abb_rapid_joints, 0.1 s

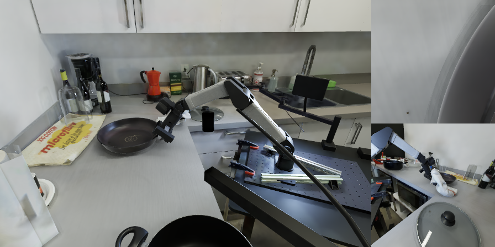R joints 2 137 109 -27 -8 -101, 605 2 24, 56 16 -82, 79 22 58, 39. Camera 147 779 543, 33 -83 -45, -93 -36 0
MoveAbsJ [2.0,136.7,108.7,-27.4,-8.0,-101.1], vmax, fine, tool0;
g_MoveTo 39.4;

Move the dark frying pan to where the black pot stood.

MoveAbsJ [2.0,136.7,108.7,-27.4,-8.0,-100.9], vmax, fine, tool0;
g_MoveTo 37.0;
